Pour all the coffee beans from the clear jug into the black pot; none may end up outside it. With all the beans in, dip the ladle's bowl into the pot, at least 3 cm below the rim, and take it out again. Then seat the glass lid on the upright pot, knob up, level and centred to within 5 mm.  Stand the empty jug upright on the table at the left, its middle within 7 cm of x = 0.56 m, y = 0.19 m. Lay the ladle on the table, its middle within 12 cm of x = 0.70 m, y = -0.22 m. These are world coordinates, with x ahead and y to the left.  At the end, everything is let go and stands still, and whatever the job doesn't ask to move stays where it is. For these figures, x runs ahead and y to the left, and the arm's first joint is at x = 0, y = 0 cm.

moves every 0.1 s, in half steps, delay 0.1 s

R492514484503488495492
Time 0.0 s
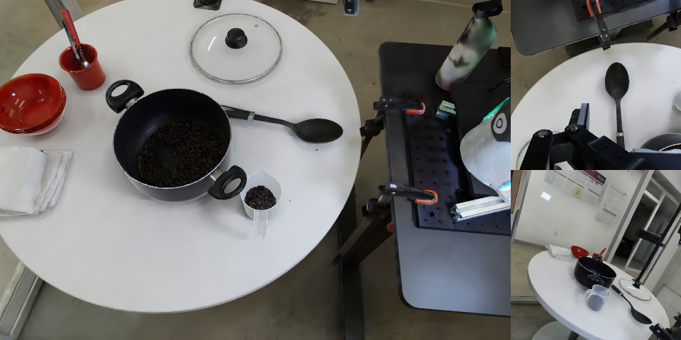C563 R542601375520598491463499407087e630491336

R485528469506478492492
R476546449510464487485
R470556442513456484492
R466562440513452481487
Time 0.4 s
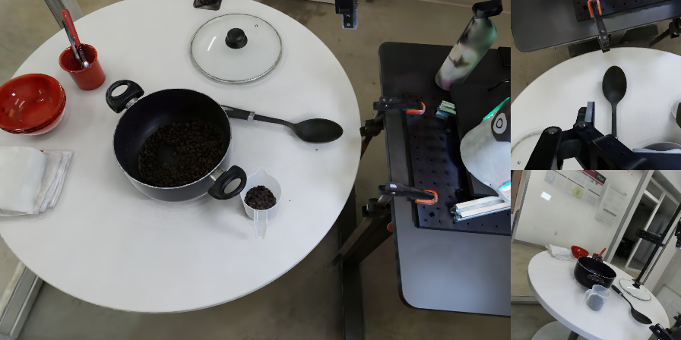C563 R540604370525597495472503404074e627491337

R464564441513452481495
R463564442512452483491
R460560445512452483500
R455558446512450483493
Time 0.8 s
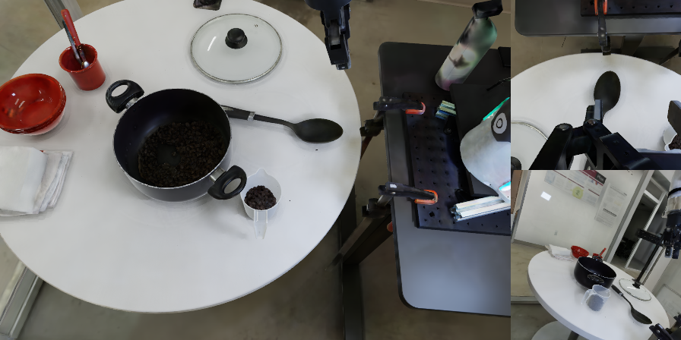C563 R537613359533594508496510401063e616490337

R453556446512450483500
R451556444512450483500
R450558443512450483500
R449558441513450481500
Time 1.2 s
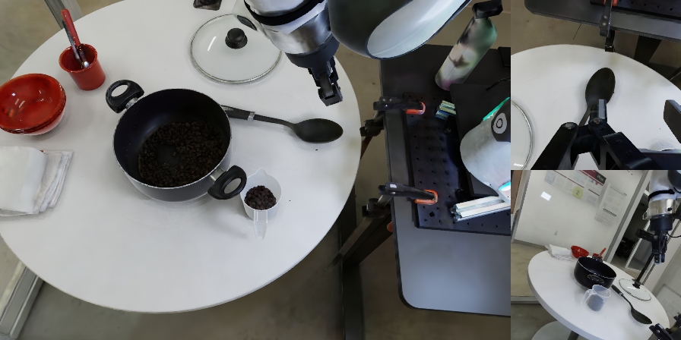C563 R532622350538590523521516404058e604491336

R450560440513452481500
R449560438513452481500
R451560437513454481500
R452558439513456481500
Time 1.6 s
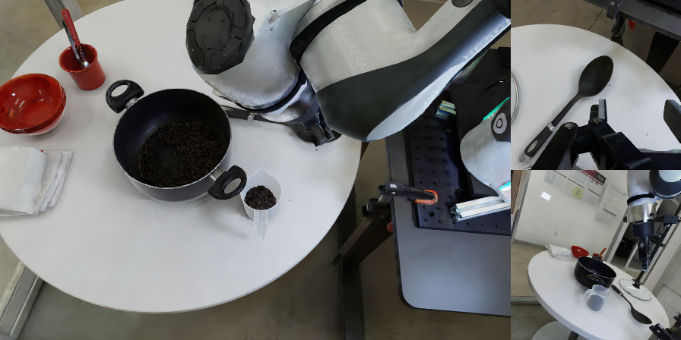C563 R527630340538585538546519413058e590495333

R453556440515456480500
R453554440515456480500
R455554439516454479500
R453554437516454479500
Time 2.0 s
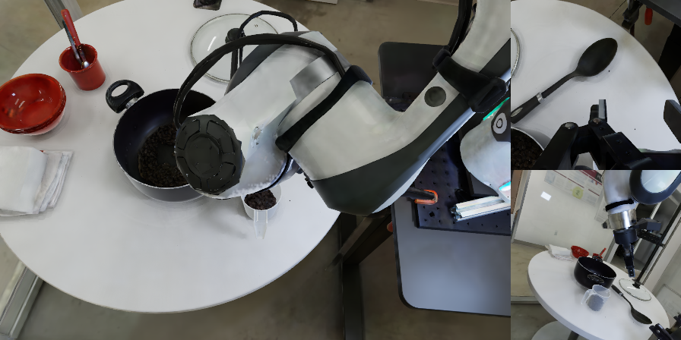C563 R522639331534579551566519427058e577501328

R453554437516454479500
R453556437515454477500
R452556439515454477500
R452556439515452477500
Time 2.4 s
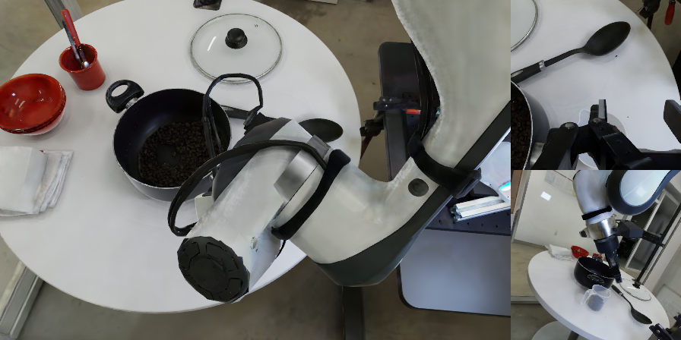C563 R517648321527573563583516446058e566510321

R452556439516452479500
R452558436516452479500
R455554439516456479500
R463540455513468484500
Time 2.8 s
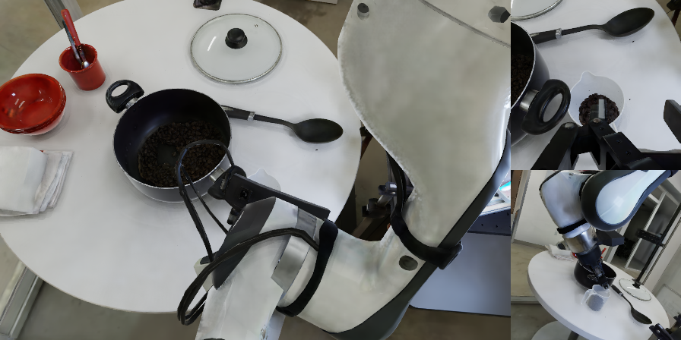C563 R512657311517566573594511468058e558520313

R467534463511472485500
R467526470511474488500
R467522473510476490500
R473518473510480490500
